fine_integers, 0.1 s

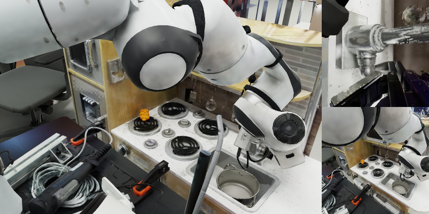R 786 -206 73, 69 33 -64, 66 7 74, 8. Camera -10 -490 650, 60 62 -51, 72 -70 0
78649,-20586,7328,16019,19943,10716,793

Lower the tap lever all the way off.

79198,-21120,7299,15989,19884,10696,789
